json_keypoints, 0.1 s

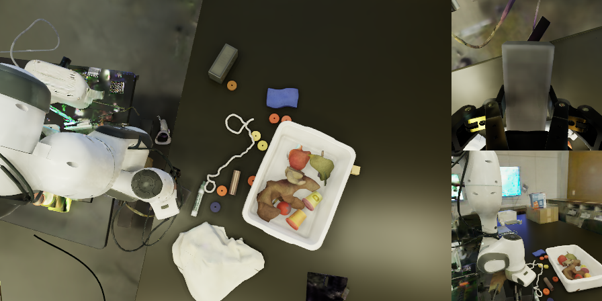R 378 -38 48, 0 1 -100, 30 95 1, 51. Camera 568 -47 1139, -3 15 -99, 98 18 0
{"arm": {"points": [378.5, -39.0, 168.1, 367.8, -72.3, 47.9, 389.1, -4.1, 48.4]}}

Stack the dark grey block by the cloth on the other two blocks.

{"arm": {"points": [384.6, 6.9, 245.2, 381.9, -7.8, 125.1, 387.2, 22.7, 125.2]}}
